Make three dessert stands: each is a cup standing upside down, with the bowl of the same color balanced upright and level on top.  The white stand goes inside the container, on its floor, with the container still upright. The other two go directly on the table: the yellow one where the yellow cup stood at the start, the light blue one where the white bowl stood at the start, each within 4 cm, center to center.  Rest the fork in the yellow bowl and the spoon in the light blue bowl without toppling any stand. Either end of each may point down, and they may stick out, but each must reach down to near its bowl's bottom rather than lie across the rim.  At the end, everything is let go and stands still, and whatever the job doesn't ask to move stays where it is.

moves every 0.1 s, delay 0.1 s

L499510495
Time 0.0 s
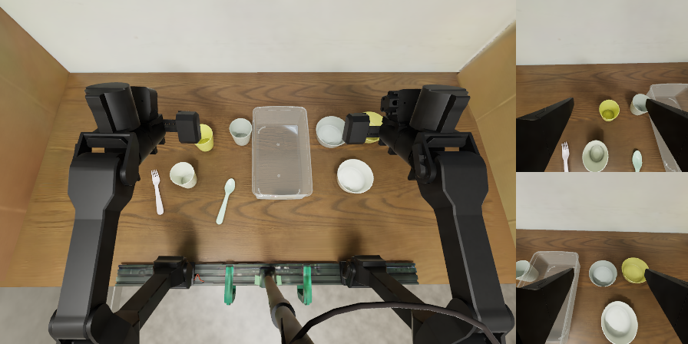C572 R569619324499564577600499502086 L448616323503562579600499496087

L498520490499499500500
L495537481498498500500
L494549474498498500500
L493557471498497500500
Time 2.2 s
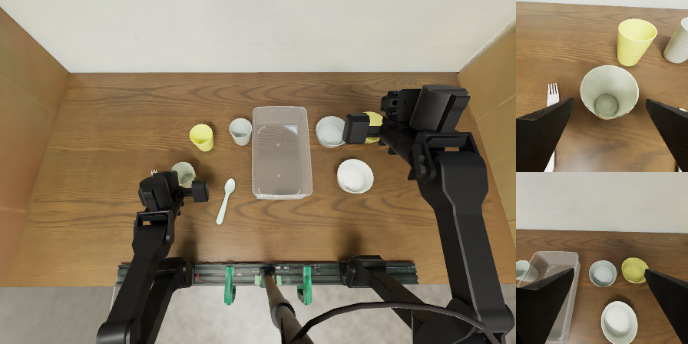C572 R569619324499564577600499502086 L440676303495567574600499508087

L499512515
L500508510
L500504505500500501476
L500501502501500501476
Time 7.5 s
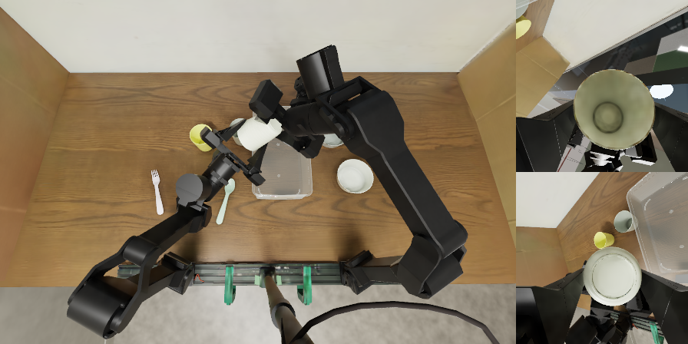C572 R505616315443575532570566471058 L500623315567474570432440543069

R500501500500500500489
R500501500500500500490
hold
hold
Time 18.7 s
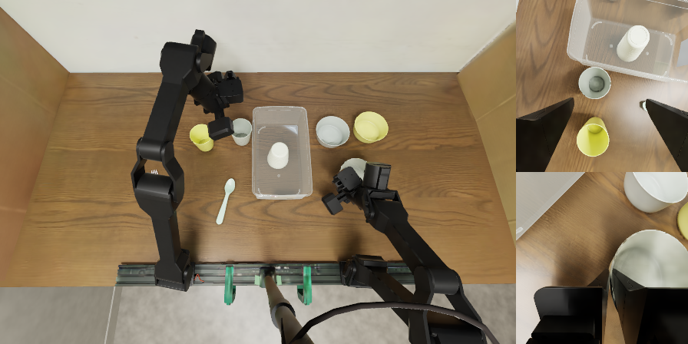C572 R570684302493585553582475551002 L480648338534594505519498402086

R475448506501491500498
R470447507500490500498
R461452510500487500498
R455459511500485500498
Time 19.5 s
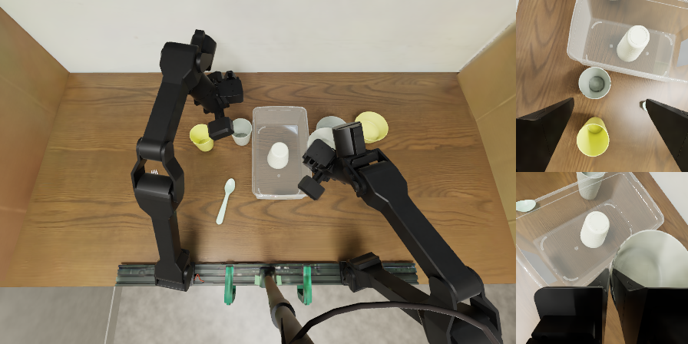C572 R535653310472584546557476579002 L480648338534594505519498402086

R462491510500491499498
R475494506501494500498
R490498503
R496499501
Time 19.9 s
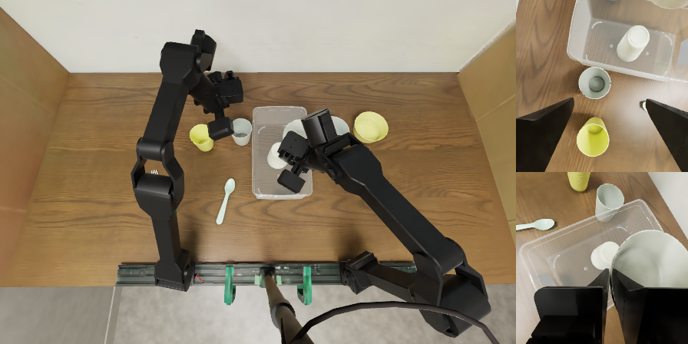C572 R524651313469584543550476583002 L480648338534594505519498402086

hold
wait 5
R495504501
R491508502
R481516504
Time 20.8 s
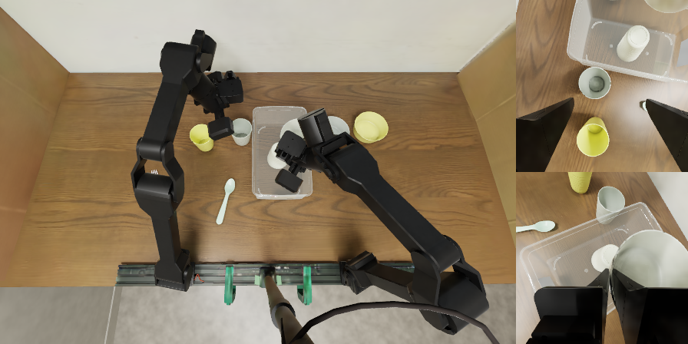C572 R521652313468584544549475583002 L480648338534594505519498402086

R475522507
R475524506
R479522505
R487518503
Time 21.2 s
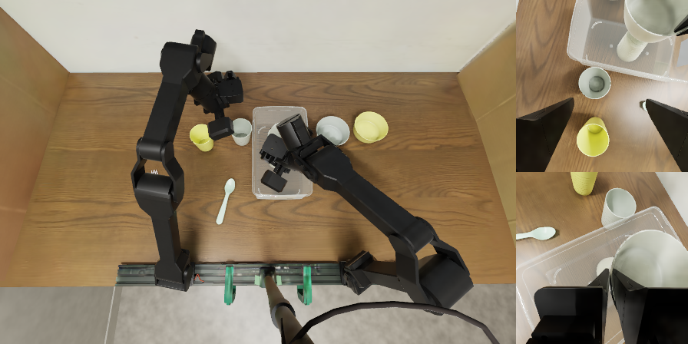C572 R512661316469584544549475583002 L480648338534594505519498402086

R494515501
R498509501
R499506500
R500503500500500500528
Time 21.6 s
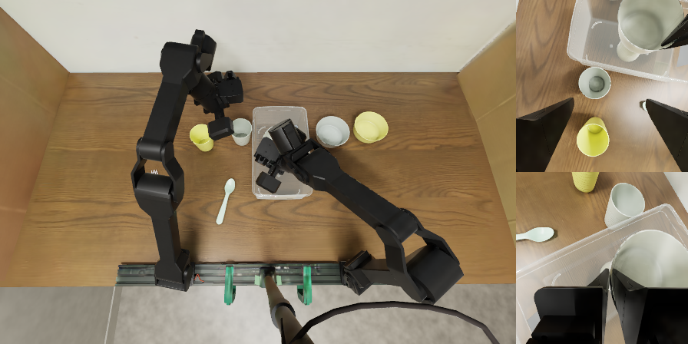C572 R511665316469584544549475583002 L480648338534594505519498402086

R501502499499500500528
R501501499500500500523
R500500500
hold
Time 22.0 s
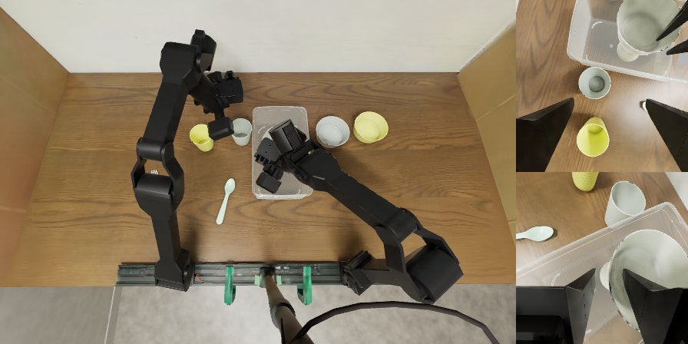C572 R511666316469584543549475583032 L480648338534594505519498402086

hold
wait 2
R505492494 L501509503
R510483488 L502518507
R524467489499509503500 L503532511501500499500
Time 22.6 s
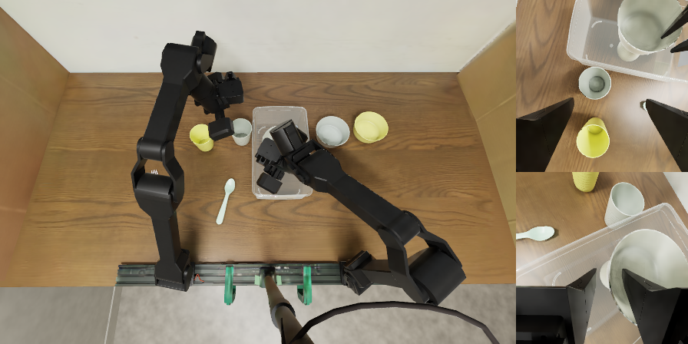C572 R512662314469584544550475583030 L480651339534594505519498402086

R535456491498518507500 L504541515
R543450497497527511540 L503535512
R546450502497532513540 L502522508
R545453505498532513540 L501509503
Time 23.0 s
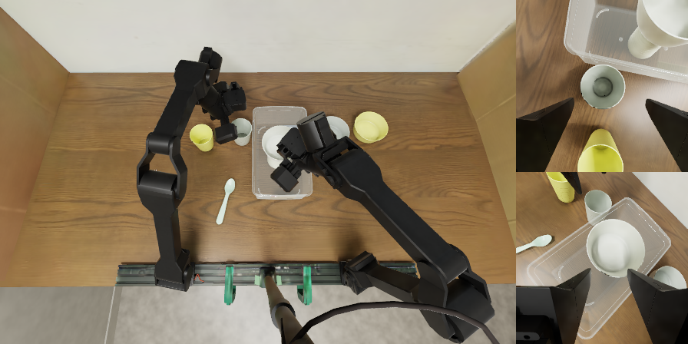C572 R526646312472583549572484567055 L481664343534594506519499402086

R542456504498530513520 L501503501
R529469503499521510506
R519479502500514506500
R508491501500506503500
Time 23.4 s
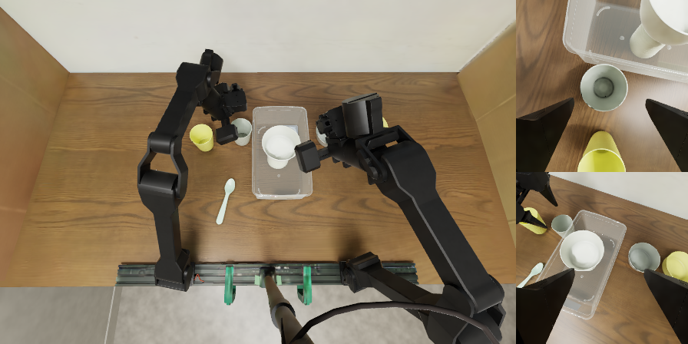C572 R541630314480580557594498535085 L482665343534594506519499402086

R503497500
hold
hold
hold
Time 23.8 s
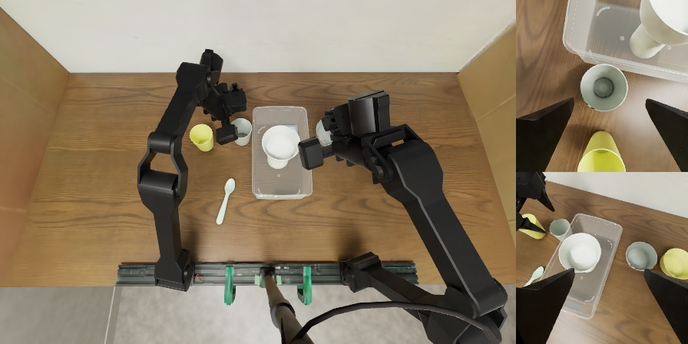C572 R542629314480579557594499533085 L482665343535594506519499402086

hold
L502506502
L503512505
L507523506
L509529507499501500500
L510530505
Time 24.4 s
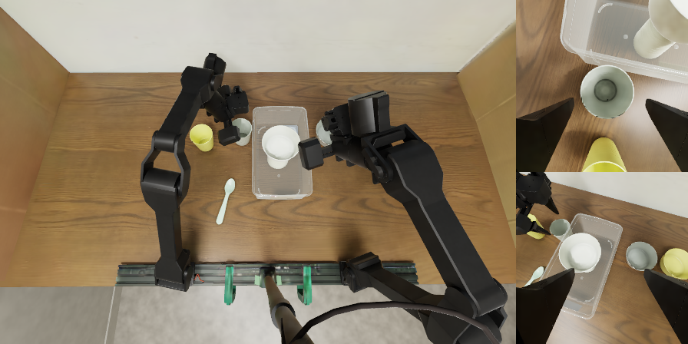C572 R542629314480579557594499533085 L484673345535594505519499402086

L509527504
L506519502
L503513501
L502505500500500501476
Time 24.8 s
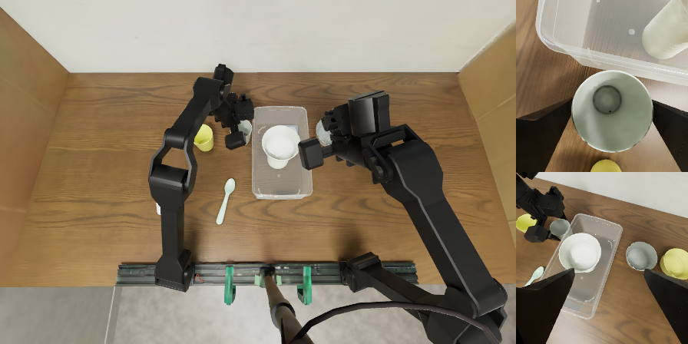C572 R542629314480579557594499533085 L487681346535594505518498402086

L500501500500500501476
L499500501501500500486
L499500501501499500491
L500501500500499500491
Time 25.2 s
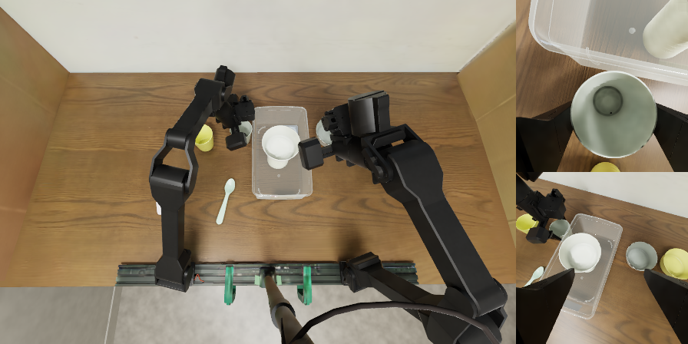C572 R542629314480579557594499533085 L487681346534594505518499402069

L500501500500500500491
hold
hold
R498498500499502502500 L496493500
R496497499498503504500 L493486500
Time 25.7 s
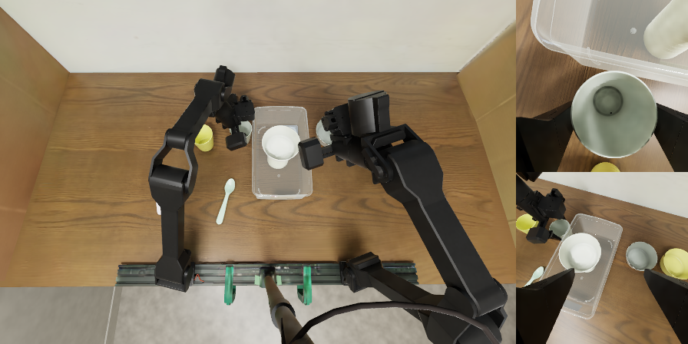C572 R542629314480579557594500533085 L487681346534594505519499402068

R493494500497505507500 L490475501501494499490
R491492500495507510500 L489467501503488497490
R489491500494508511500 L493466501504479494490
R489491499494508511500 L497469501505473491490
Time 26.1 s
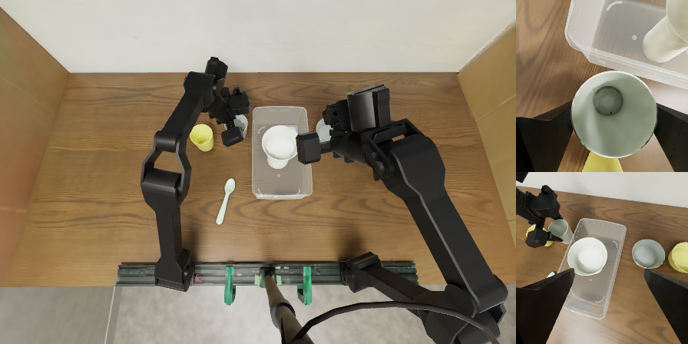C572 R538626314476580555596513524085 L483669346536592513533501406068

R489492499494508511500 L500471502505469488490
R490492499494508511500 L500472502506469486490
R489491499494508511500 L500471502505470483490
R489491500494508510500 L500472501505471481490
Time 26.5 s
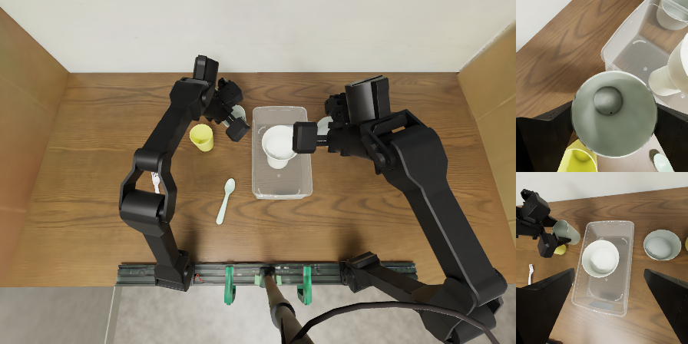C572 R534623314470580552595527513085 L483660347540585534566499425068

R489492500493508510500 L502472498505472479490
R489491500493508510500 L504475494504474477490
R490491499493508510500 L506478488503476474490
R490491499493508510500 L508480483503478473490
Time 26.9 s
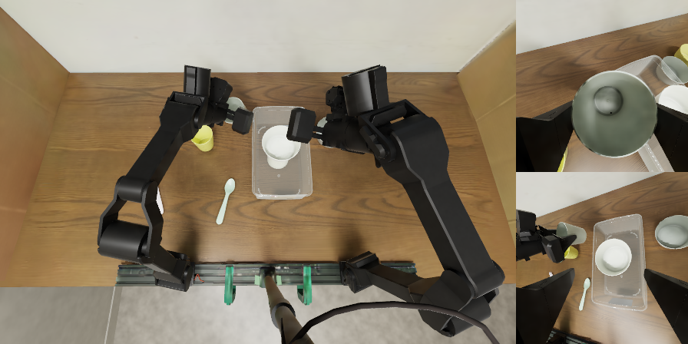C572 R530620314465580548591540499085 L484649346545571555587480455068

R489492499492508510500 L509480480503481471490
R489492499492508510500 L510481479502483469490
R489491499492508509500 L510481479501486468490
R490491500492508509500 L510482479500488467490
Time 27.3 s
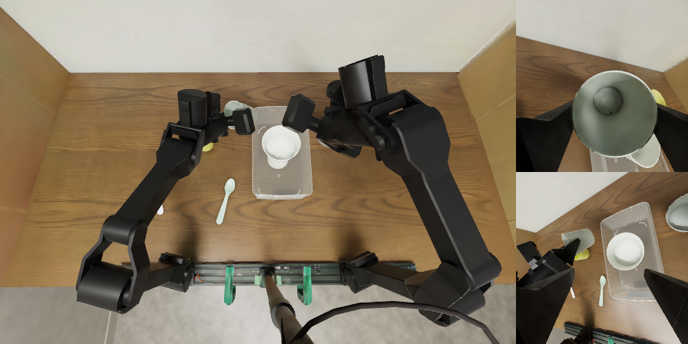C572 R525616314459580544584552484085 L488641338551550570582446479068

R489491499492508509500 L510482479500491466490
R489492499491508509500 L509481479499493465490
R489491499491508509500 L509481479498495465490
R489492499491507509500 L509482479498498466490
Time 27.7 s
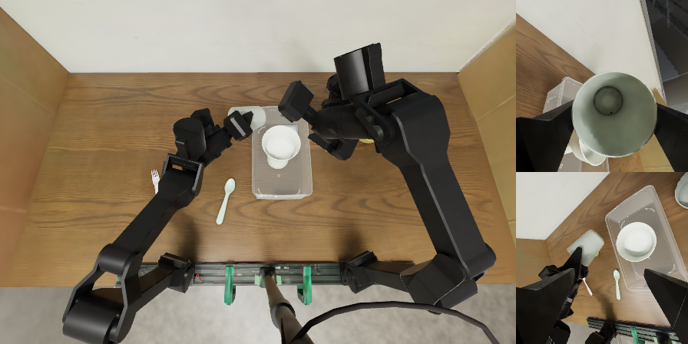C572 R521613313454579540575559469085 L492634330558525578551414489068

R490492500491508508500 L509482479497501465490
R490491500491508508500 L509482479497503465490
R490492500491507508500 L509482479497505466490
R490492500491507507500 L509482478496507466490
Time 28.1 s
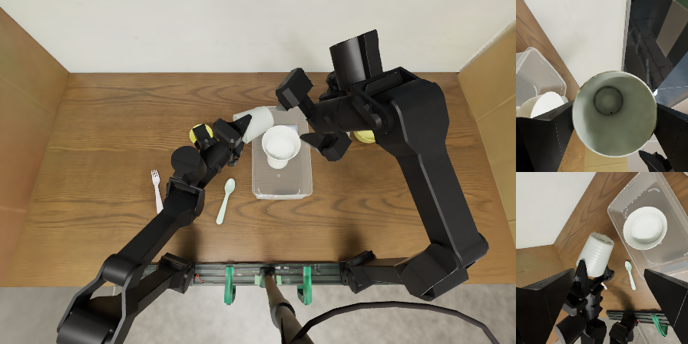C572 R516609313449578535562562452085 L496626321564495576499400495068

R493495499493505505500 L508483480496509469490
R496497499496503503500 L507485482496510471490
L505489487497509480490
L504493491498506487490
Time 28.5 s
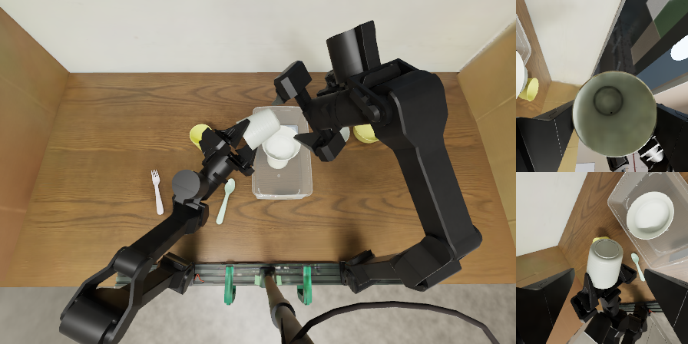C572 R514607313447578533557562446085 L499620315566476571464407502068

L501497496499503494490
hold
hold
hold
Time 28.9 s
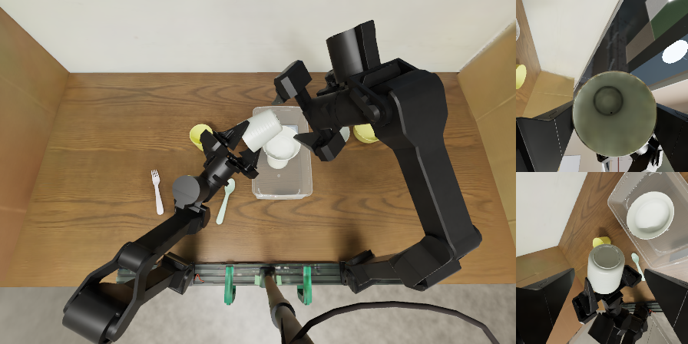C572 R514607313447578533556562445085 L499619314567471569457410505068

hold
R497504502
R495507504500500502500
R490513506
R488516508
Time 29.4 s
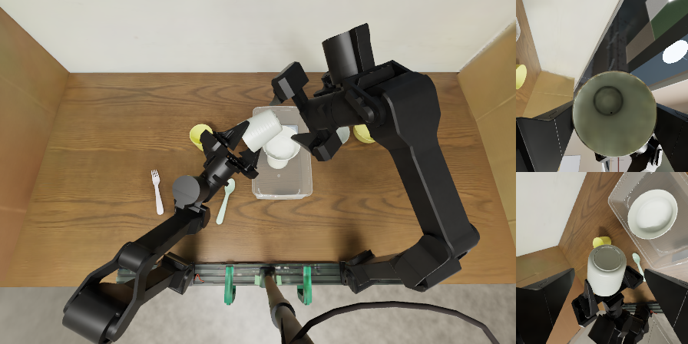C572 R512610315445577533555563445085 L499619314567471569457410505068

R487517508500499501495
R488516508500499501495
R492511505
R495507503
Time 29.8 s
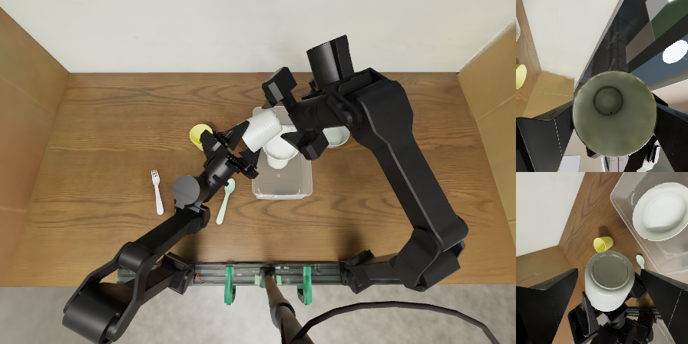C572 R508616317444576532555563446078 L499619314567471569457410505068

R498503501499501500473
R499501500499501500473
R500500500500500500480
R500501500500500500490
